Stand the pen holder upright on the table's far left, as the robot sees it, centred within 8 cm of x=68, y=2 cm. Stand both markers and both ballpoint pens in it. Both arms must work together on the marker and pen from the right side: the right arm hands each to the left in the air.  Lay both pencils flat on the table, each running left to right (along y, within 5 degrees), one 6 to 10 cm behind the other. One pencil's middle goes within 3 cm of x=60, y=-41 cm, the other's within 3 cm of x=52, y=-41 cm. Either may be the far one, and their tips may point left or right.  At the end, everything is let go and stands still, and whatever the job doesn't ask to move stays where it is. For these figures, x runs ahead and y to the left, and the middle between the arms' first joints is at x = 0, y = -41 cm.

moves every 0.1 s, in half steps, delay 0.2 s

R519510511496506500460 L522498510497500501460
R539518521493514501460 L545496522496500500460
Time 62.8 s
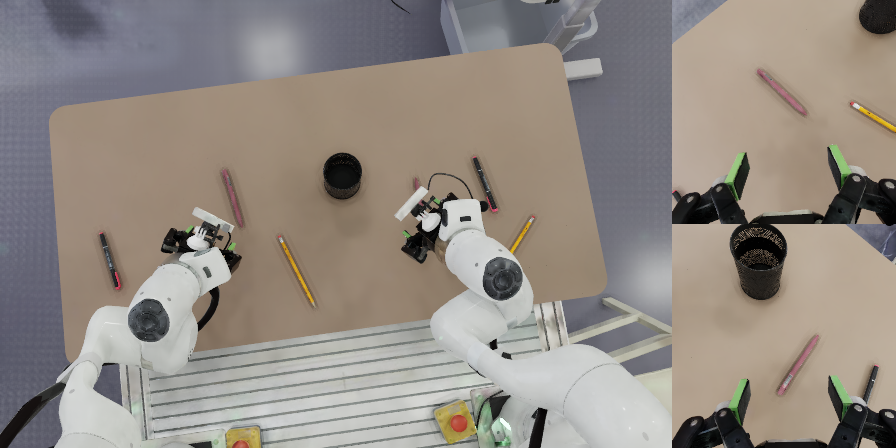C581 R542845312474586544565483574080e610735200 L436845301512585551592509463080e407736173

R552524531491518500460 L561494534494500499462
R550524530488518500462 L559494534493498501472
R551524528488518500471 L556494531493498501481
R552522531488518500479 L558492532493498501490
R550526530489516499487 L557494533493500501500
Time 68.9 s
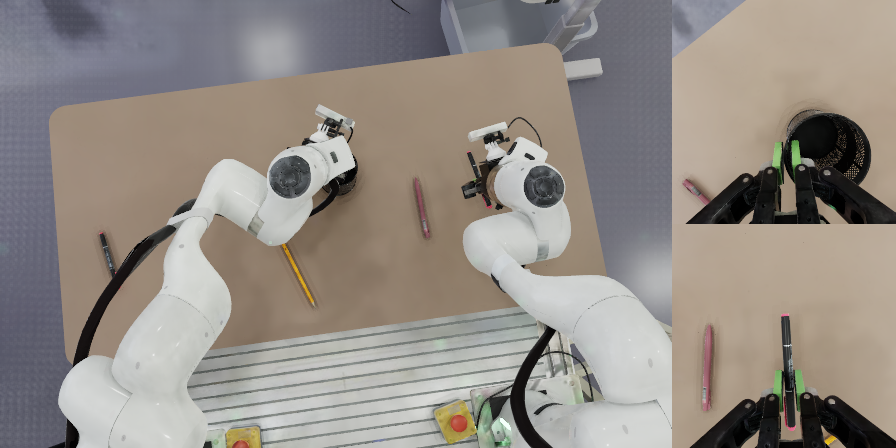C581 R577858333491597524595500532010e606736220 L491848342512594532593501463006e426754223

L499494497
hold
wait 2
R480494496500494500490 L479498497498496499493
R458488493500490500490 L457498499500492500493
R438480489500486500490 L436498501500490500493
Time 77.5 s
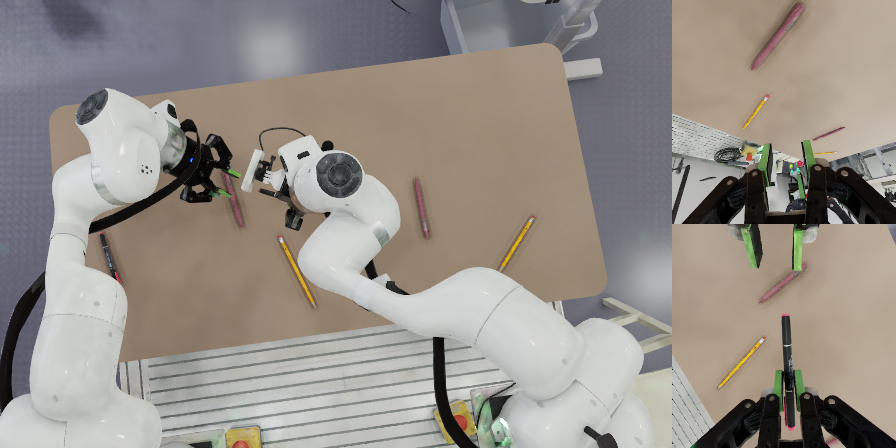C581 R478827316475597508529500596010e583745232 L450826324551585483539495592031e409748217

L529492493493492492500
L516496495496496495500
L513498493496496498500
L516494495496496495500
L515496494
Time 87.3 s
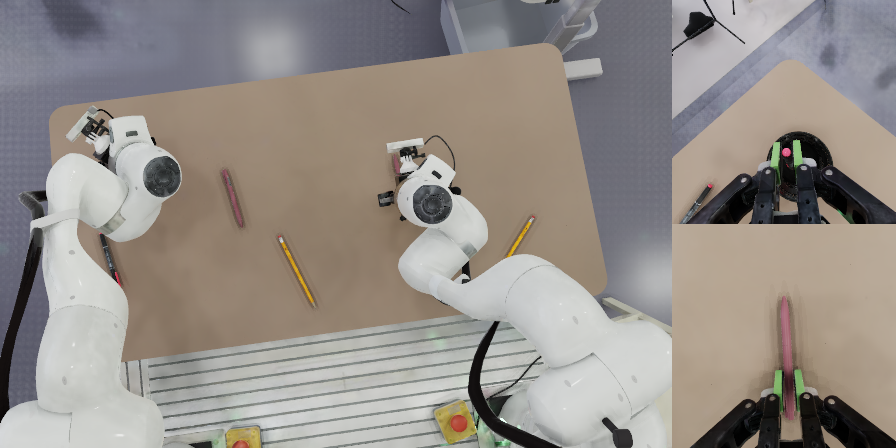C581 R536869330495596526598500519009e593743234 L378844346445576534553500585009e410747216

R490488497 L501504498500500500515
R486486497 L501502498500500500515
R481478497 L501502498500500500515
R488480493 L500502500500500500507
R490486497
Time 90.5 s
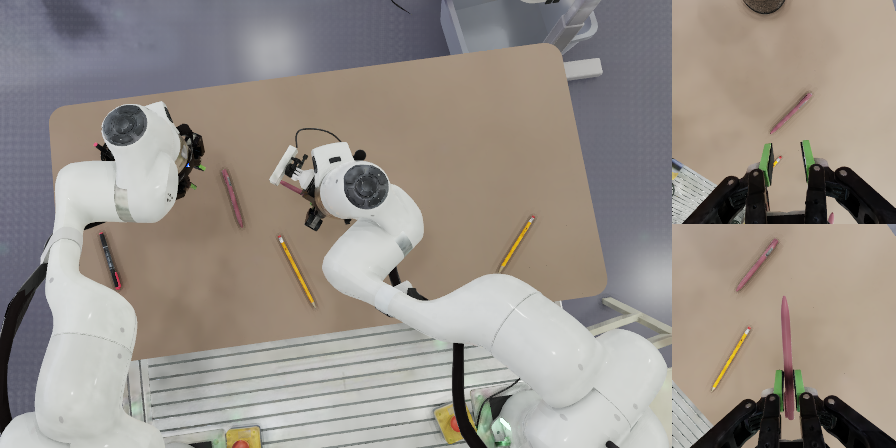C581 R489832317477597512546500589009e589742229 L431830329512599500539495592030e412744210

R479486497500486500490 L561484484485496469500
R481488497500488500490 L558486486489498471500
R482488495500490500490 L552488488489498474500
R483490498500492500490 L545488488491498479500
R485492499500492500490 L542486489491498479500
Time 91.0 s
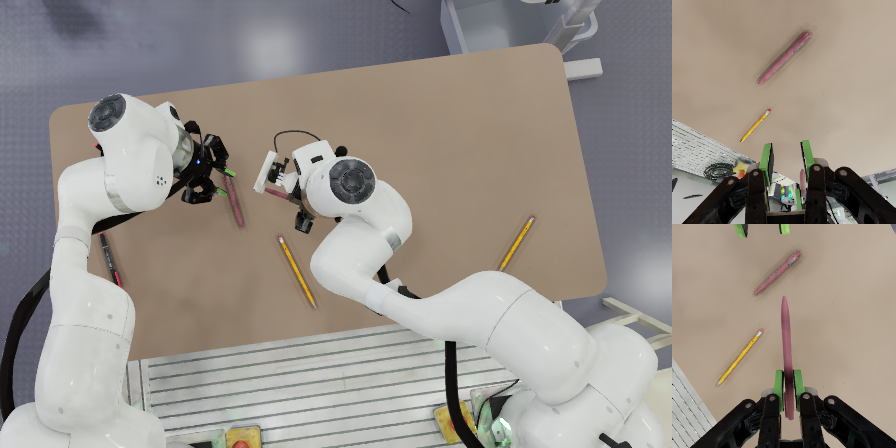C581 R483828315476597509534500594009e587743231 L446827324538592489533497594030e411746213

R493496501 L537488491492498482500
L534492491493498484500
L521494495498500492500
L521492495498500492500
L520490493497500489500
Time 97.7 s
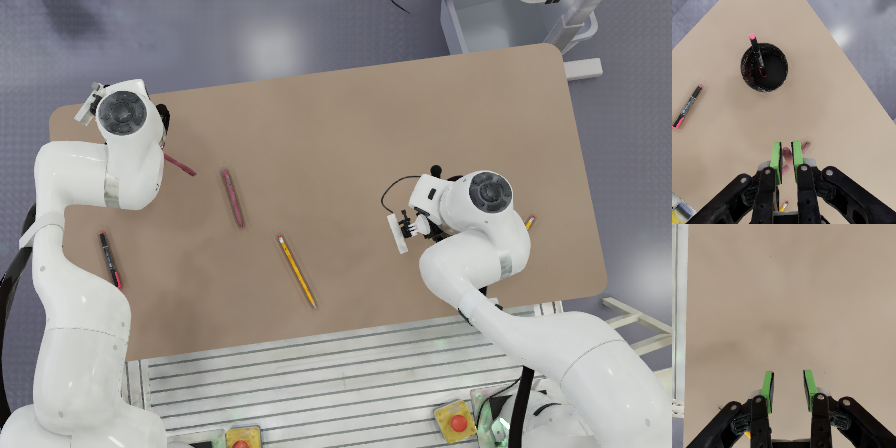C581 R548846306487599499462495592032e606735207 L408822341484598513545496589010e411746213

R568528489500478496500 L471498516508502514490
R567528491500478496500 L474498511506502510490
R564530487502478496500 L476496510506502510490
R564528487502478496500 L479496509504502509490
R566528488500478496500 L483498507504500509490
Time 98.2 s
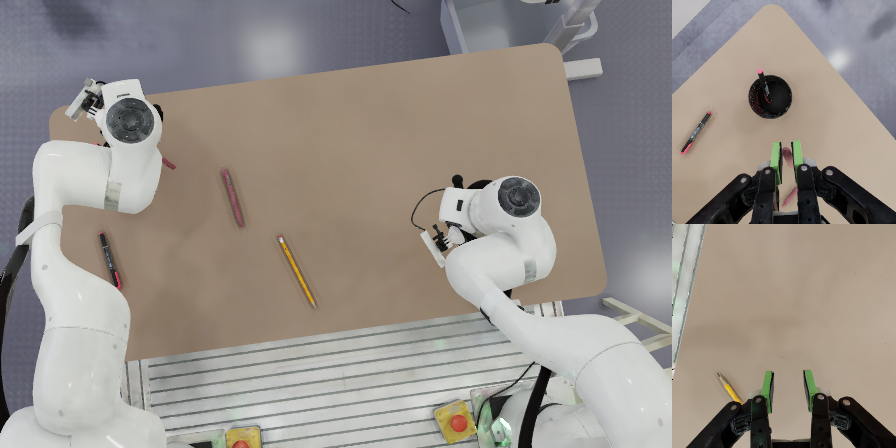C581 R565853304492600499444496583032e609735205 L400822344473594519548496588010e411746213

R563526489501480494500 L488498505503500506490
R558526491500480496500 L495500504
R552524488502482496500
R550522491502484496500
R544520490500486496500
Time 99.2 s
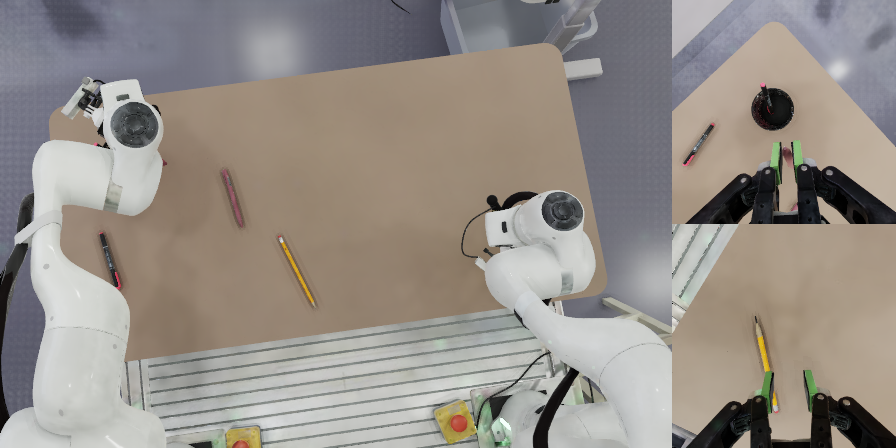C581 R591863301499600500421499562032e612735203 L397821346468592521548497587010e411746213

R517510493500494500500
R517512493
R515508494498496499500
R512508495499494497500
R515510494
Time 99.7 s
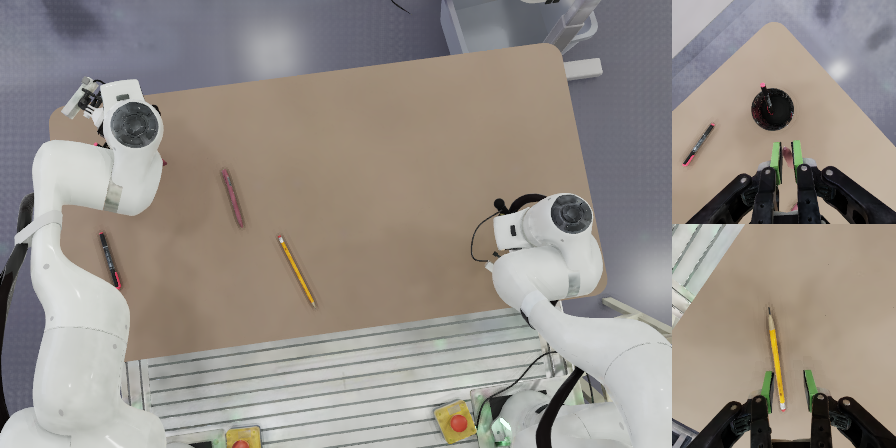C581 R595865301499600500419499559032e613735203 L397821346468592521548497587010e411746213

R516510493498496499500
R515510494498494499500
R512508495
R506506494
R501506494
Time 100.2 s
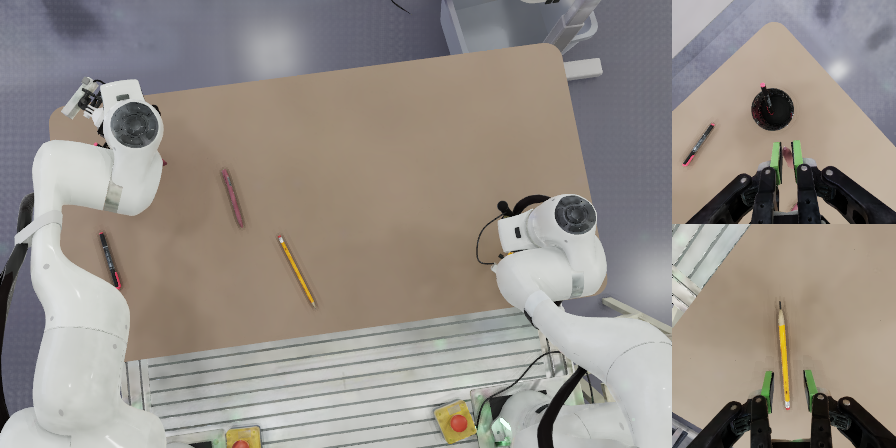C581 R598866301500600500417500555032e613735203 L397821346468592521548497587010e411746213

R503504495
R503504495
R503504495
R500502496
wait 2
R501512498 L477498508504502509490
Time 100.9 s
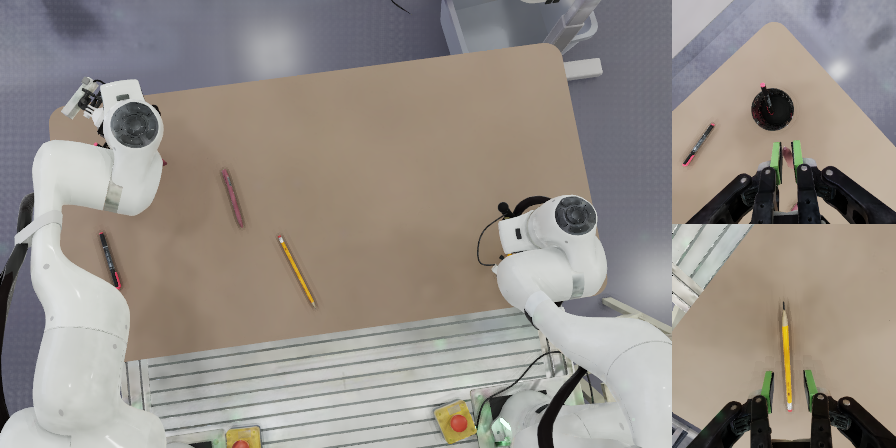C581 R598866300500600500417500555032e613735204 L397821346468592521548497587010e411746213

R501524498 L456496517508502518490
R500530500 L443496521510504524490
R499526502 L442496523512504525490
R499520502 L440500526512504525490
R497520501 L441506525512504525490
R497514501502498501468 L465530515507502516490
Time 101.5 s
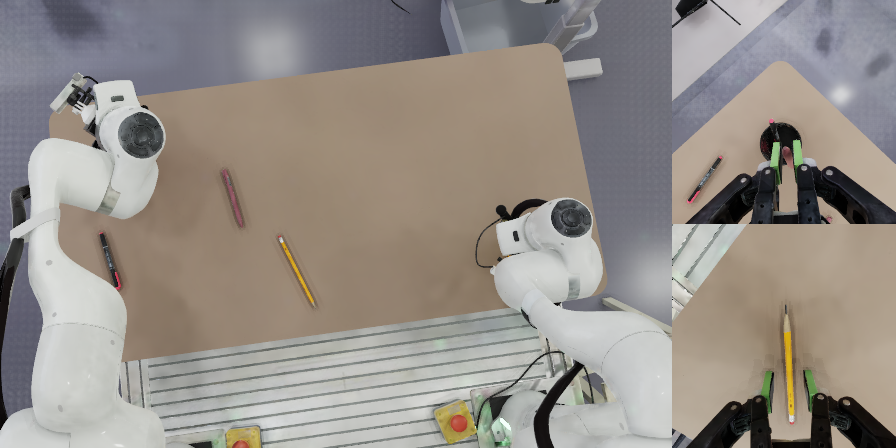C581 R599872300501600499416501555032e612735207 L385820350453583530552499586010e411746213

R497506501502498501468 L492550502505502507490
R497500501500500500471 L506556497
R498502499499500502479 L506548497
R496480500499500502487 L504540497
R493458501500500500493 L504538497
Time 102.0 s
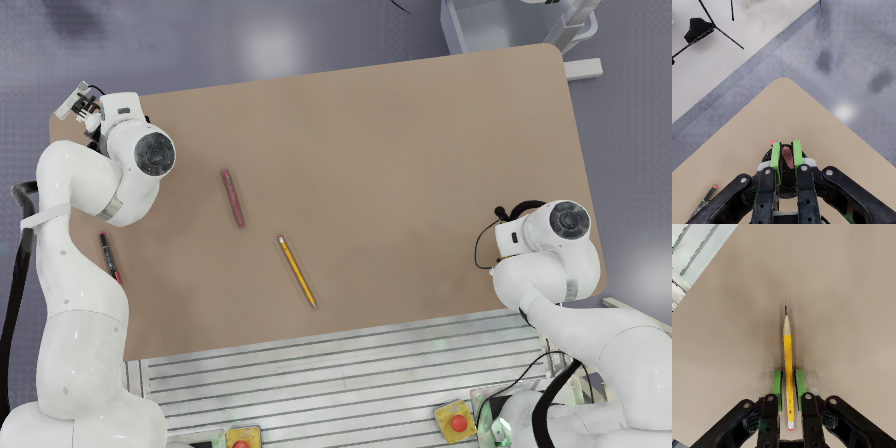C581 R599874300500600500416500554009e612735208 L379830352446576535553500585010e411747216

R483446502500500500493 L504534497
R479458500498502499493 L503526499
R481478501 L502516501
R492490502 L502518501
R497496501 L501520498
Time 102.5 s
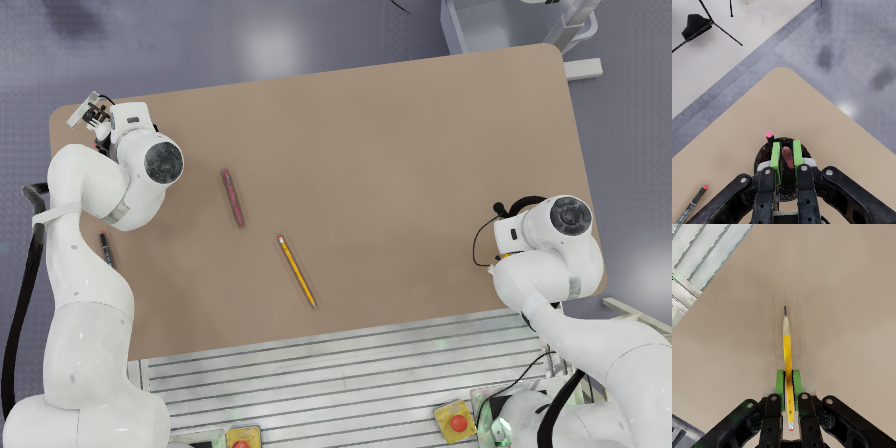C581 R595865300500600500416500555006e613735203 L381839351446576535553500585010e412749218

L501516498
L500512500
L502512501
L502516501
L500514500
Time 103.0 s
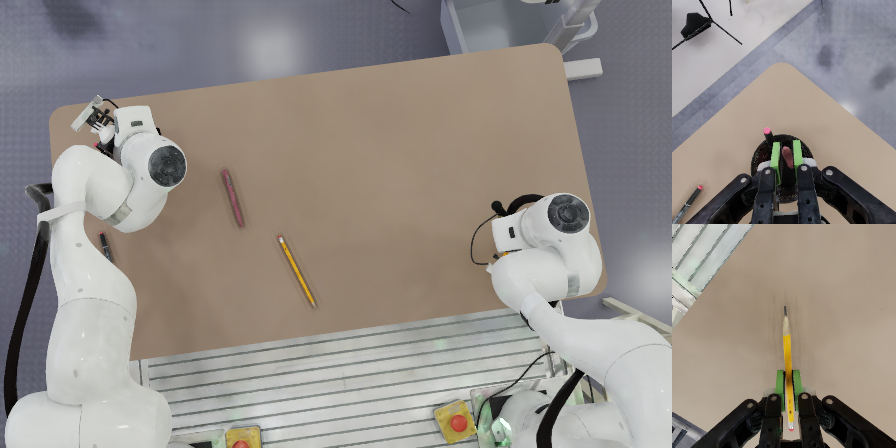C581 R595864301500600500416500555006e613735202 L381843351446576535553500585010e412749219

L500512500
L500510500
L500506500499498502515
L499500502500498500515
L499498502500500500514
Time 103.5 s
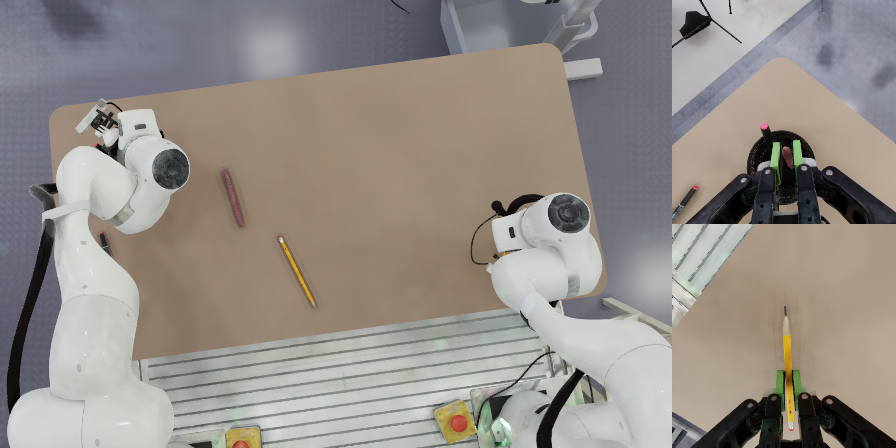C581 R595864301500600500416500555006e613735202 L382846351446576535553500585010e413750220

L499500502500500500506
hold
hold
hold
hold
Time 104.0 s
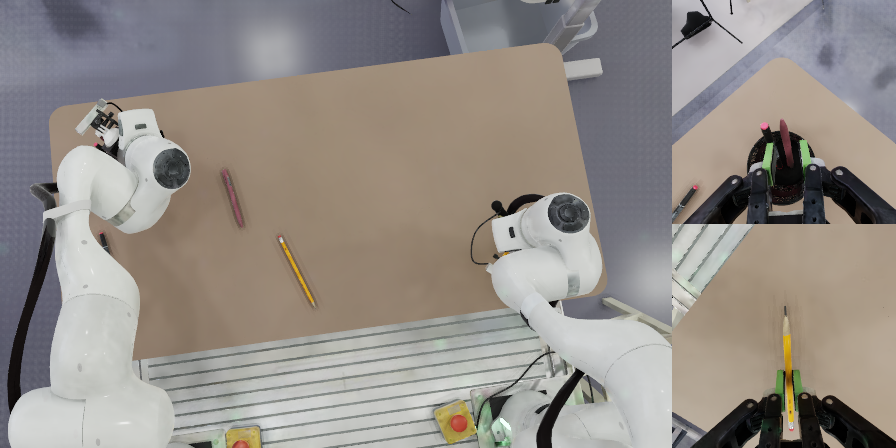C581 R595864301500600500416500555006e613735203 L381846351445576534553500585024e413750219

R477500504500504500493 L517484489
R455500507500510500493 L535468478
R432502511500512500493 L538464455495506497507
R433504514500514500493 L526474441490510492507
R433504514500516500493 L496498436484516487505
R433504514500516500493 L484508439481522485500
R431504513500514500493 L477518437482522483500
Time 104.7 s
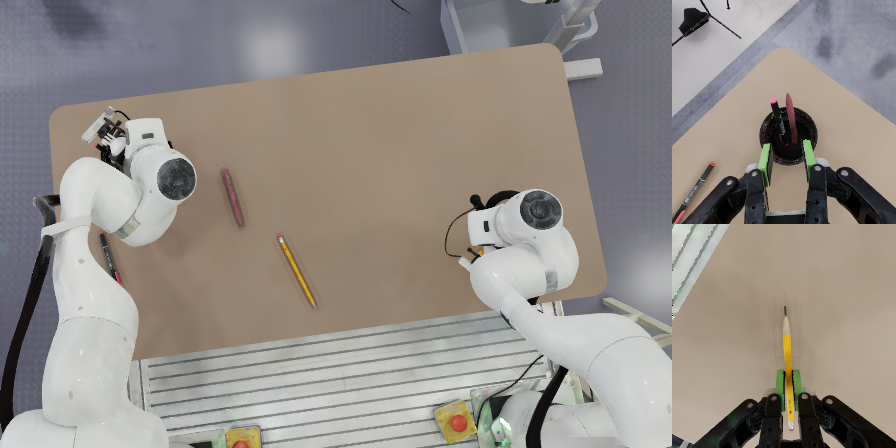C581 R581864302500600500423500563006e610735206 L388840342449580533557502582031e412745211

R432502515500514500493 L479518438482522483500
R431502514500516500493 L482522438482522483500
R431504513500516500493 L482524442482522483500
R431504513501514498493 L481530444484522484500
R433502514501514498493 L481530444484522484500
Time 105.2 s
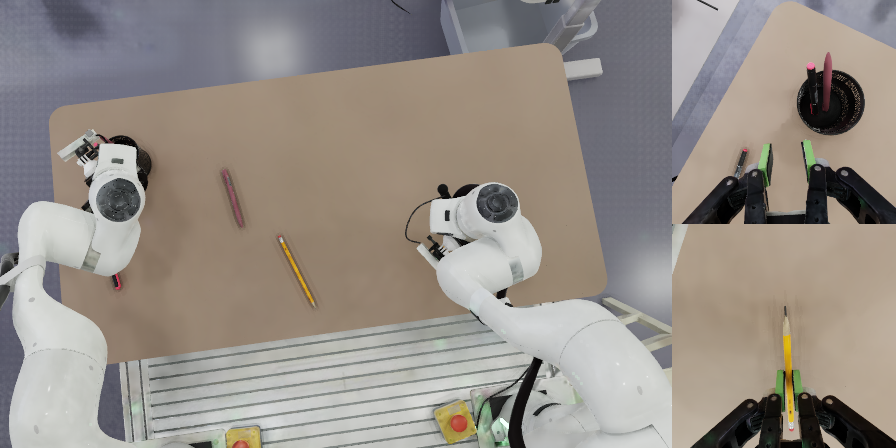C581 R563864305500600500433500574006e605736214 L382845326467591526573507568031e406740200

R433502514498516499493 L481534446484520484500
R435504515498516499493 L484534450483520486500
R432504515500514500493 L486532456484518487500
R433504514501514498493 L487530461488516489500
R434502512501516498493 L487530465490514490500
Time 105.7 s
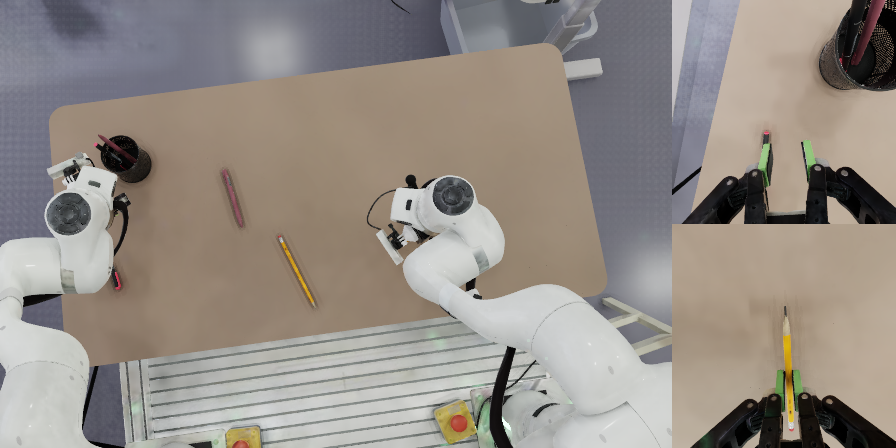C581 R543864309499600500445500583006e598738222 L376854311485598514586506550031e403739197

R435502515501516498493 L490528469490512490500
R432502515500514500493 L492524473490512492500
R434504516498514499493 L490520476492510493500
R432504515499516497493 L492520477492508493500
R432504515501516498493 L492518477492508493500
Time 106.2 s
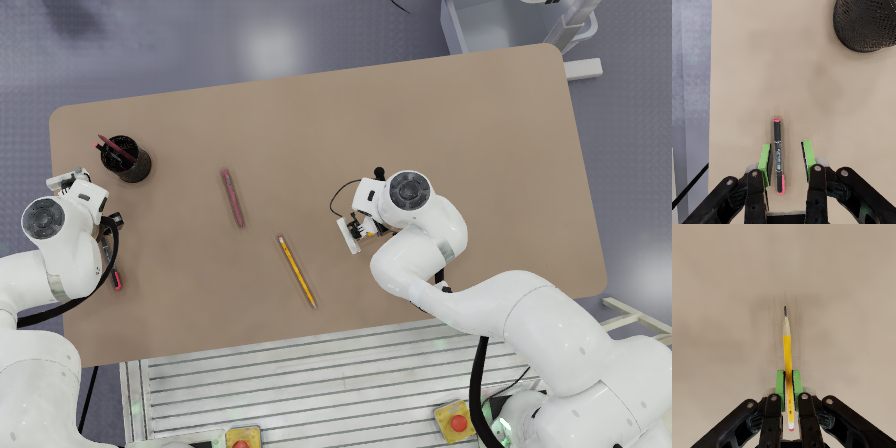C581 R526864311499600500456500590006e592741229 L373861304493600507591503541031e402739197

R433502514501514498493 L492516482494508494500
R437502515501514498493 L494514485496508495500
R439504515501514498493 L494514485496506495500
R440508513501512498493 L496512486496504495500
R450510512501512498493 L498506492
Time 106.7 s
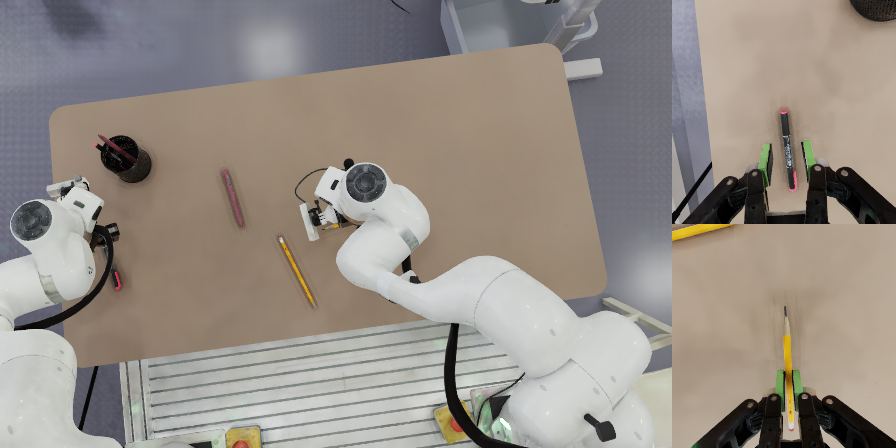C581 R509864314500600500470500595006e584746236 L371865299499600502594501534031e402740199

R456510514500512500493
R464512512500510500493
R467516509501508498493
R481512506
R485514506501504498493
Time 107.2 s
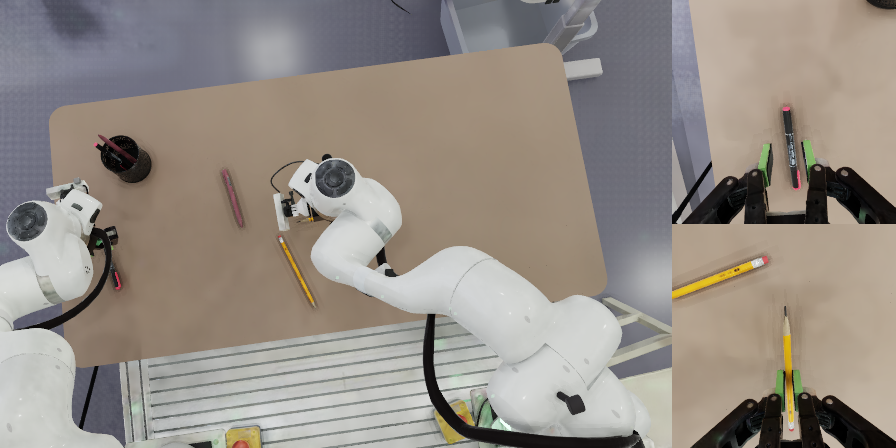C581 R496866316499600500480500598006e578752242 L371866298500600500594500533031e401740200

R489516508500506500493
R490516506
R492516502501502498493
R495514504501504498493
R497518505
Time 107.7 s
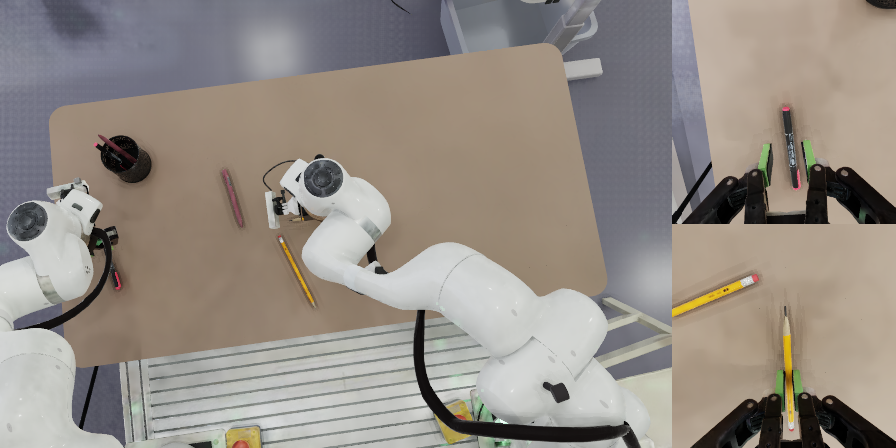C581 R493869316500600499483501599006e575755244 L371866298500600500594500533031e401740200

R499514506
R500512504
R498514504502502501493
R501518503
R503514504502502501518
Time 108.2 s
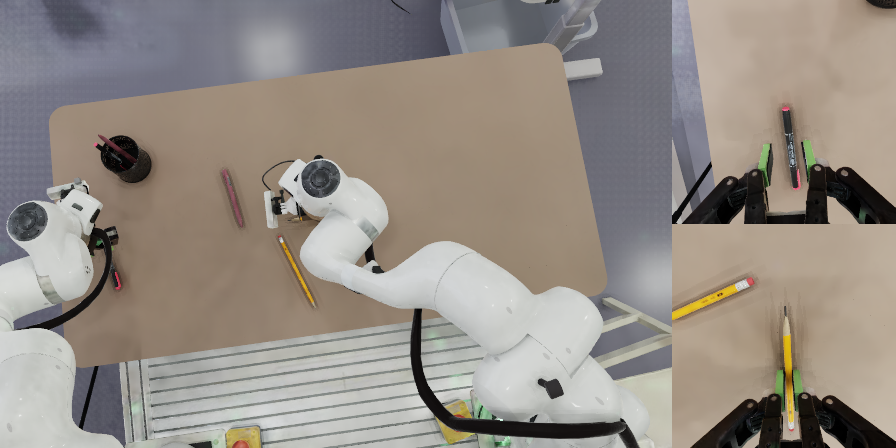C581 R492872316500600499485501599006e574756245 L371866298500600500594500533031e401740200

R501506503500500500518
R501502503501500498518
R501502503501500498510
R501504503
R501504503
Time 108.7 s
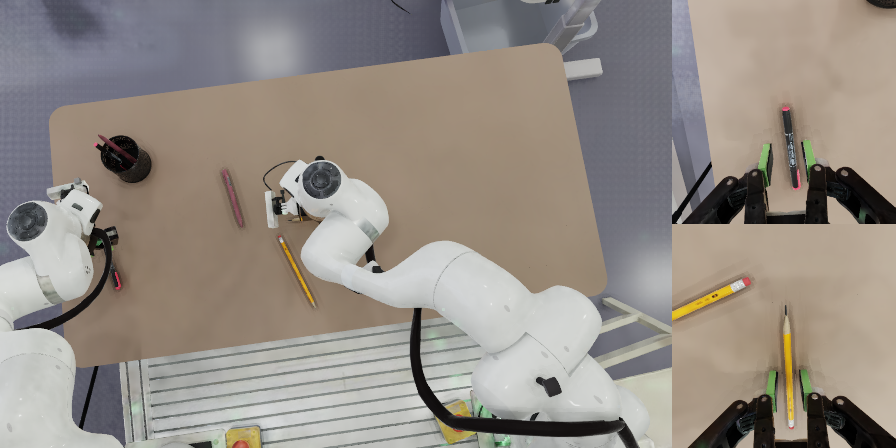C581 R492873317500600499486501599024e573757245 L371866298500600500594500533031e401740200

R499504502
hold
hold
hold
hold
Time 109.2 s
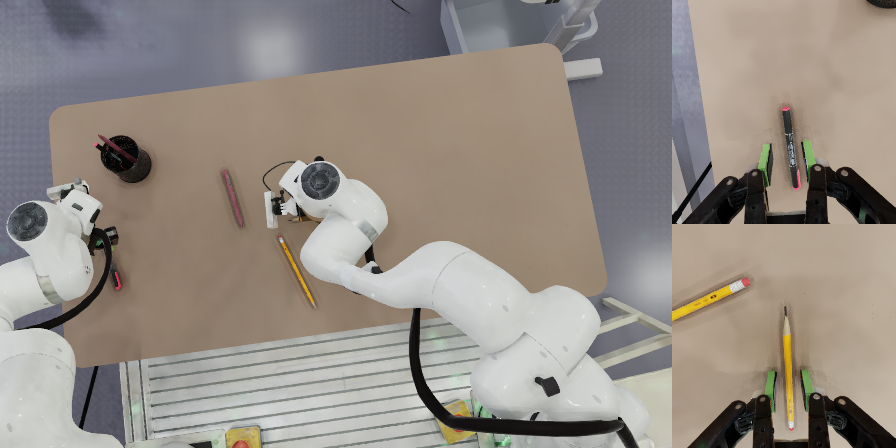C581 R492874317501600500486500599025e573757245 L371866298500600500594500533031e401740200

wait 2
R507470499501502503500 L497504510
R516442500501504503500 L496510520
R518440496 L496512520500498500500
R535458490497510501540 L496512520
R549470490498516504540 L497510519500496500500
R542476494501510503540 L496508516
R539474492502512505540 L498514508
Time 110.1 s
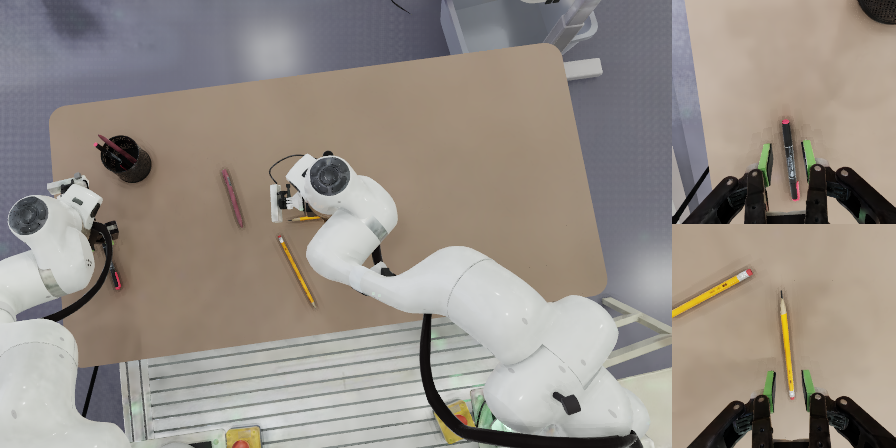C581 R497863317499600500493500600031e578751240 L370868301500600501594499534031e402742204

R545482488500518504537 L500516504
R568474492502520505529 L498520504
R569468490502520505521 L498522504
R560476487502520505513 L499512502500500500468
R562478491500520504506 L502504501500500500468
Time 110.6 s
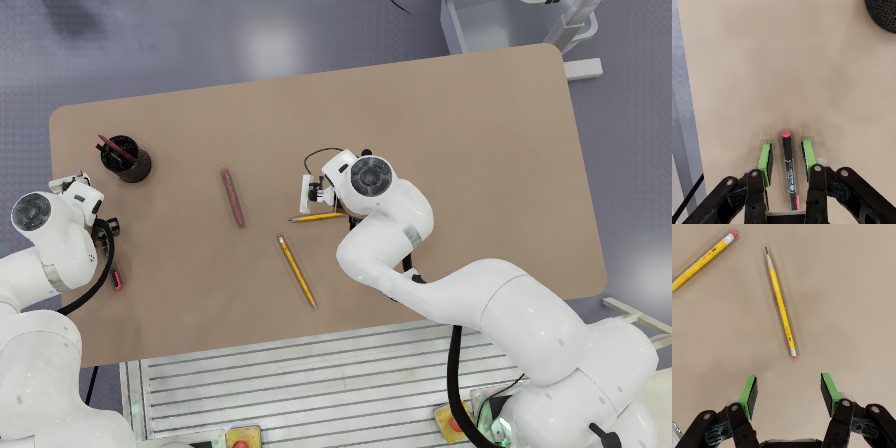C581 R511856316496600502509498600071e587744232 L370872303500600500594500535031e402743207

R564474492499520506500 L500500500500500500471
R563472489501520507500 L500500500500500500481
R560476490502520505500 L501472507506496506490
R554478489502518505500 L501442514510494510490
R536486492501512503500 L502444508509494509490
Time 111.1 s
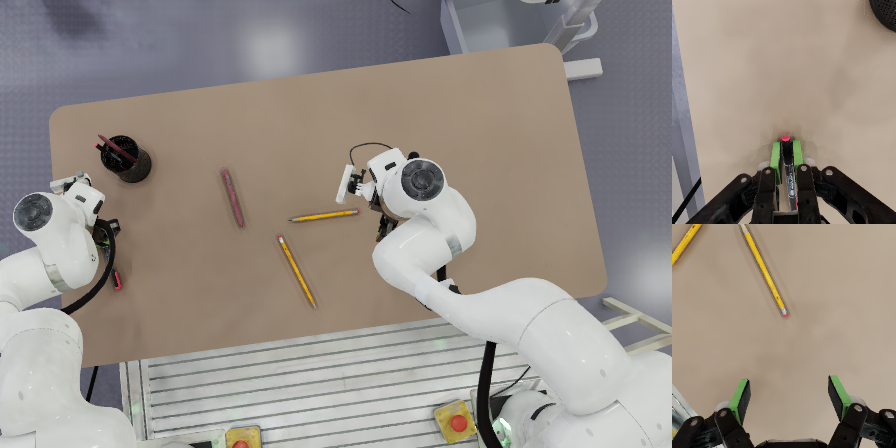C581 R527849315492600504528498596080e597738222 L370873303500600501594500535010e402743207

R533488493501510503500 L501450507509494509490
R534488491501512503500 L499450515514492512490
R542484494500512504500 L505430521517492514490
R526490494501506503500 L502458505509494509490
R522492494499506502500 L499466515509492512490
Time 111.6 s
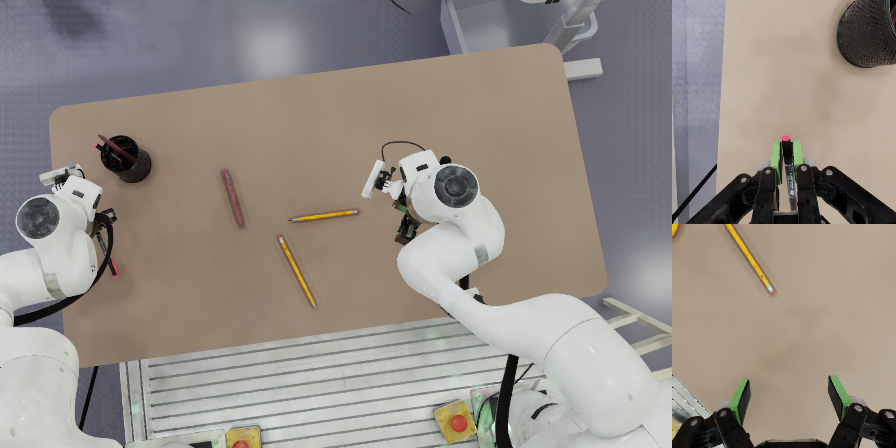C581 R539844314489599507541498591080e603736214 L371855308489598514591504542010e402739197

R529490493499510502500 L502458529516490516490
R536484492501510503500 L506446531518492517490
R533486491501510503500 L503448524516490516490
R530488491501510503500 L500450534520488518490
R525492496499508502500 L502460529516492516490
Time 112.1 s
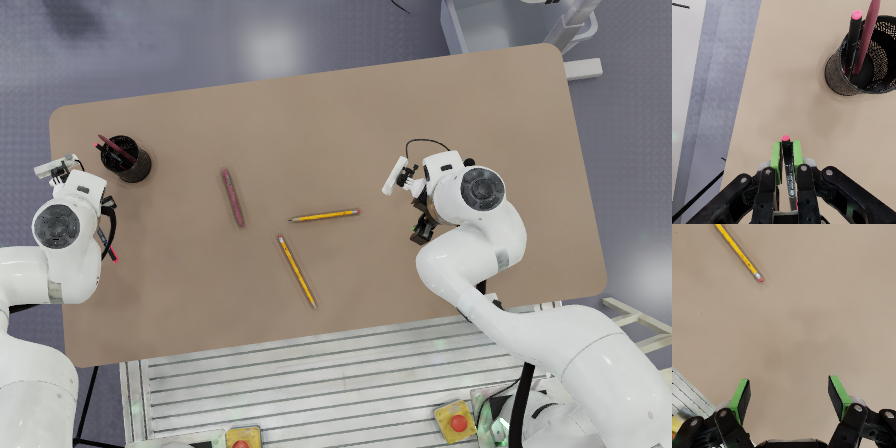C581 R545841313488599508547498588080e606735210 L371844314477594525587508549010e402738190

R523492495499506502500 L502462526516490516490
R520492493499506502500 L498462529519488515490
R520492493501506503500 L502462529516490516490
R518492492501506503500 L500472521512492511490
R515496494 L496476520512492511490
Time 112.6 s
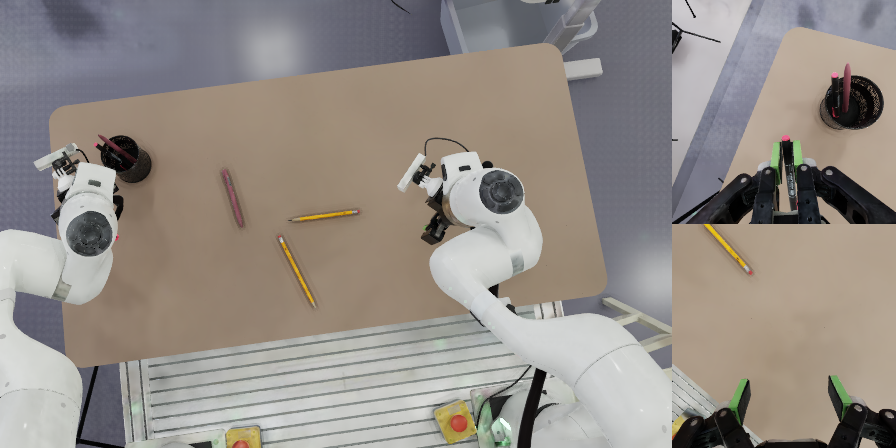C581 R552838313487599509554499584080e609735205 L373833323461584538580511559010e403737188

R515496497499504502500 L498478520510494510490
R512496495 L500484516507496508490
R511496492499504502500 L498492508504498505490
R513496493 L496498503
R515496494499504502500
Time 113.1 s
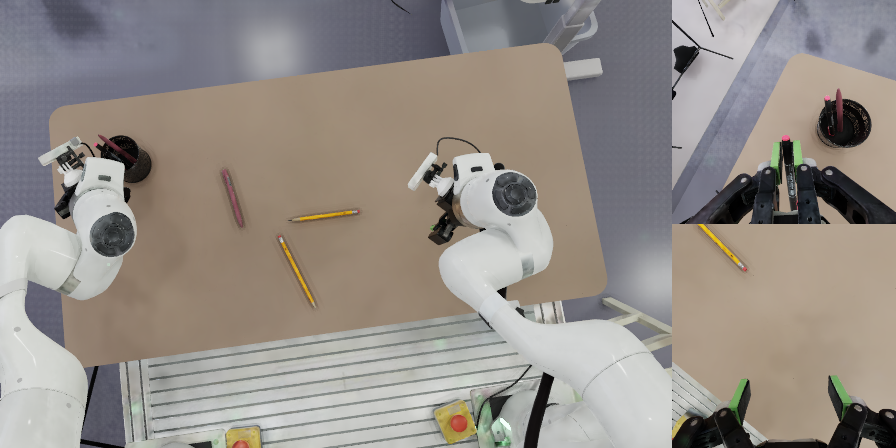C581 R554837312487599510557499582080e611735203 L373828326454578542577511563010e404737189

R515494494499504502500
R515494494499504502500
R513496493
R506500494
R500500496
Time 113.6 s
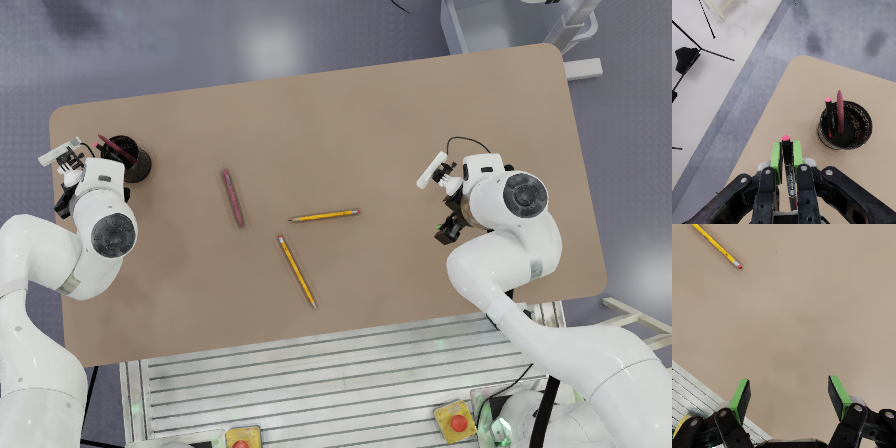C581 R558836312486599510560500580080e612735201 L373828326454578543577511563010e404737189

R500500496
R500500496
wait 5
L503476515508494507490
L504454530517490514490
L507450541524486522490
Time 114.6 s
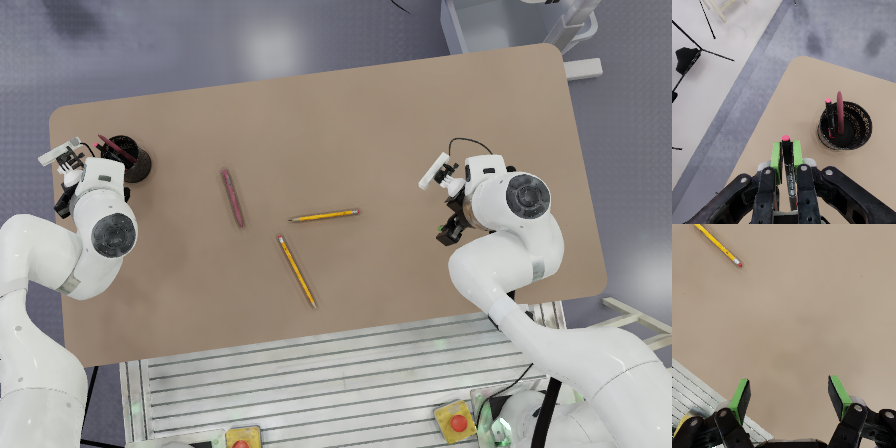C581 R558836312486599510560500580080e612735200 L372827327453577543576511564010e404737189

L506464542526486523490
L507480545527486522490
L505484544527486522490
L505492541526486523490
L506496542528486524490
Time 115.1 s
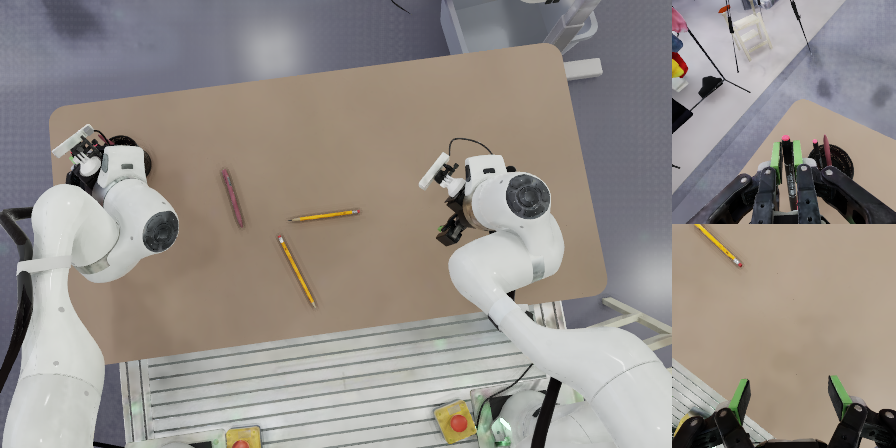C581 R558836312486599510560500580080e612735200 L374818337435556551566509574010e407739195

L509502542529484523490
L509506542529484523490
L512524527518490517490
L513544514510494510490
L508550498
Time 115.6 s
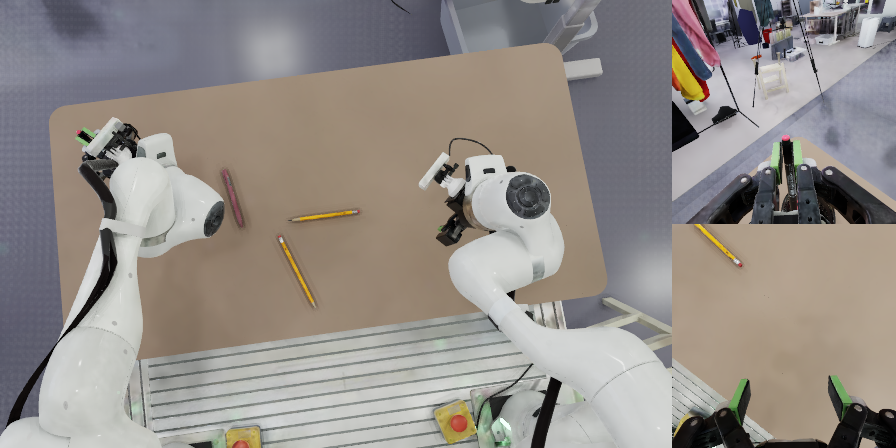C581 R558836312486599510560500580080e612735200 L376819348419528552554501584010e411744209

L508546493
L512542491
L509538491
L508536493
L506534494
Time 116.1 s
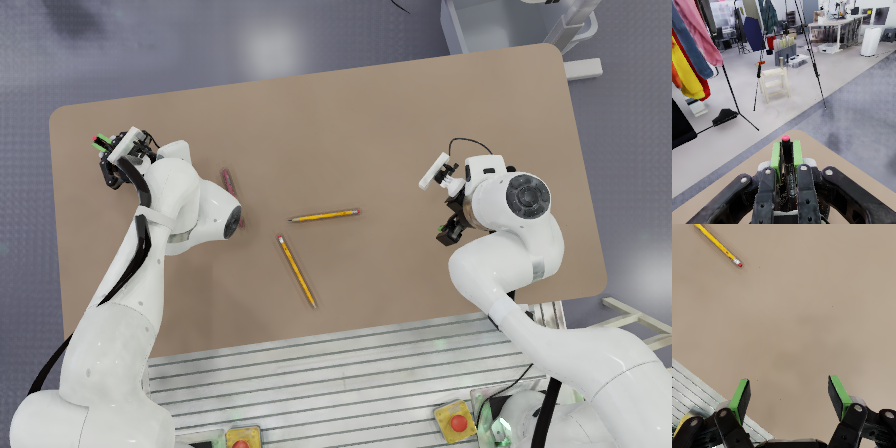C581 R558836312486599510560500580080e612735200 L379831348418524551553500585010e414748217

L503516495
L505512496
L505514496
L503516495
L502514496
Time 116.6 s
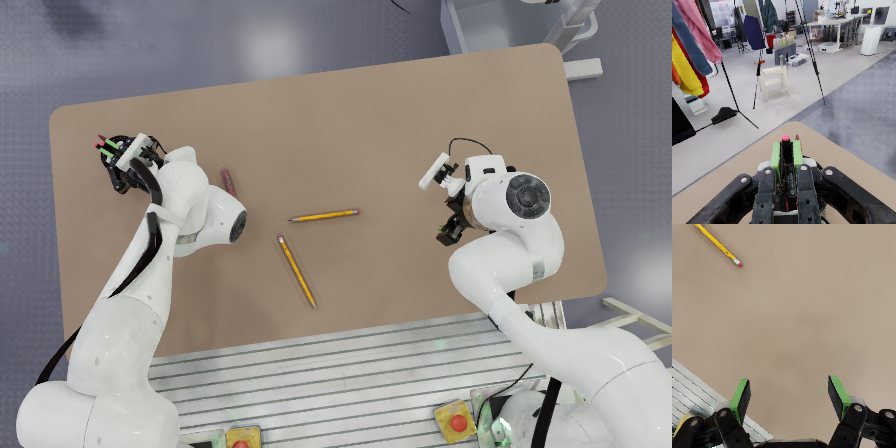C581 R558836312486599510560500580080e612735200 L381838347418524551553500585010e415750219

L502510496
L505512496
L503514495
L502512496
L502510496
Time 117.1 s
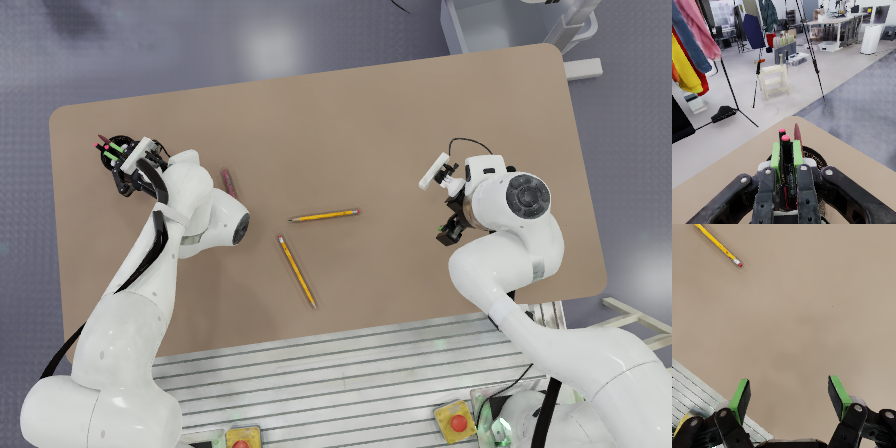C581 R558836312486599510560500580080e612735200 L381842346418524551553500585010e416751221

L501504498500500500515
L501500498500500500515
L499498497500500500515
L499498497500500500507
hold
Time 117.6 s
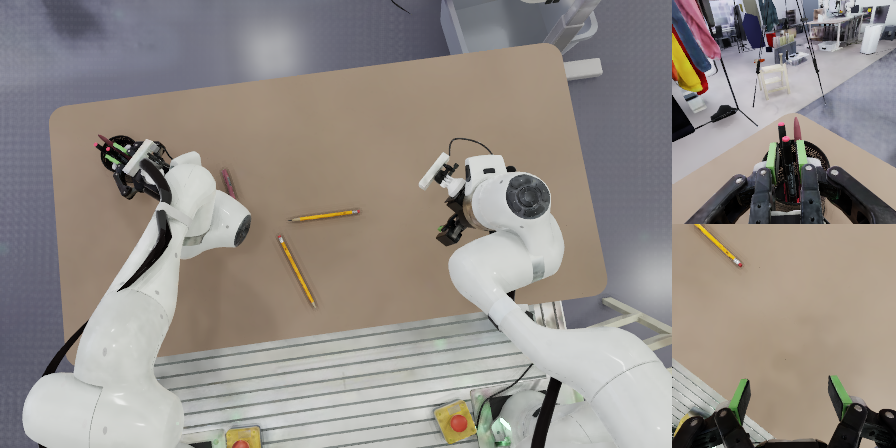C581 R558836312486599510560500580080e612735200 L382844346418524551553500585021e416752222

hold
hold
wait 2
L520484488
L539470478498502499500
L558474473487504491507
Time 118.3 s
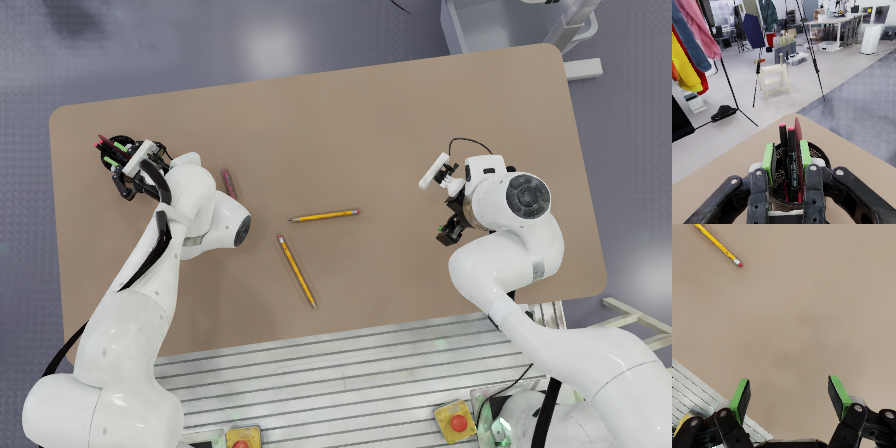C581 R558836312486599510560500580080e612735200 L382843346418524551553500585025e416751221

L559492475477506483507
L546510487471508477505
L542518491471510477500
L540524494471510475500
L539522496470510476500
